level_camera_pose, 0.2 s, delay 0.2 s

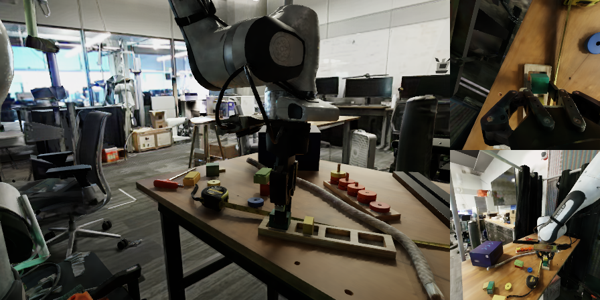R 98 223 467, -8 99 -7, 38 9 92, 32. Camera 257, -1 21 98, 100 3 0
R524556367492599493538509592032

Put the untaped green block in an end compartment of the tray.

R524556366492599493538509592000
